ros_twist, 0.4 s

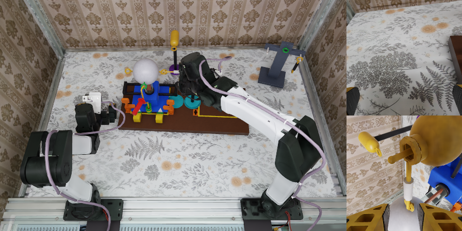R 407 -7 244, 76 34 -55, -60 3 -80, 28. L 385 327 76, 90 9 -43, 5 -99 -10, 93. Camera -171 2 959, 50 3 -87, 0 -100 -3

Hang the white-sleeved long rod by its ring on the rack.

right_twist: {linear: {x: 0.019, y: 0.013, z: -0.021}, angular: {x: -0.02, y: 0.02, z: 0.00}}
right_gripper: {position: 0.028}
left_twist: {linear: {x: 0.000, y: 0.000, z: 0.000}, angular: {x: 0.00, y: 0.00, z: 0.00}}
left_gripper: {position: 0.093}
